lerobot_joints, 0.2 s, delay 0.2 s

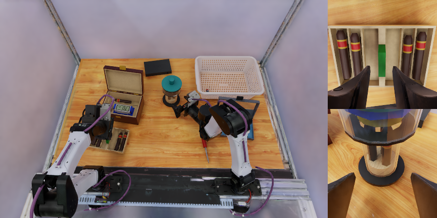R joints 27 126 39 86 -13 0, 417 -54 57, 77 64 -3, 64 -77 0, 84. L joints -1 58 33 -35 4 7, 219 294 72, 48 -8 -87, -16 -99 0, 34. Camera -167 0 976, 50 3 -86, 2 -100 -2
{"right_j1.pos": 26.7, "right_j2.pos": 125.8, "right_j3.pos": 38.7, "right_j4.pos": 85.9, "right_j5.pos": -13.1, "right_j6.pos": -0.2, "right_grip.pos": 99, "left_j1.pos": -0.7, "left_j2.pos": 58.4, "left_j3.pos": 33.3, "left_j4.pos": -35.4, "left_j5.pos": 4.1, "left_j6.pos": 7.2, "left_grip.pos": 40}

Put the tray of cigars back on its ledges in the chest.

{"right_j1.pos": 26.7, "right_j2.pos": 125.8, "right_j3.pos": 38.7, "right_j4.pos": 85.9, "right_j5.pos": -13.1, "right_j6.pos": -0.2, "right_grip.pos": 100, "left_j1.pos": -0.9, "left_j2.pos": 59.9, "left_j3.pos": 29.0, "left_j4.pos": -29.7, "left_j5.pos": 3.8, "left_j6.pos": 6.7, "left_grip.pos": 40}
